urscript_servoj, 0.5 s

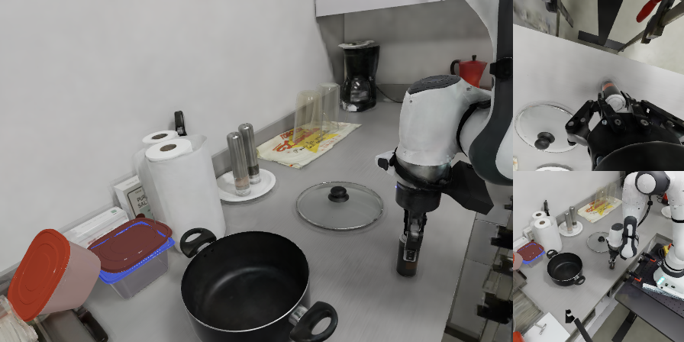R joints 11 29 -7 -156 -17 186 8, 356 57 63, 0 0 -100, -25 97 0, 41. Camera 258 596 529, 60 -66 -45, -78 -62 -13
servoj([0.1978, 0.5062, -0.1141, -2.7280, -0.2999, 3.2517, 0.1475])
rq_move(135)

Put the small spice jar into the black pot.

servoj([0.1258, 0.2930, -0.0211, -2.7913, -0.2881, 3.0850, 0.1405])
rq_move(251)
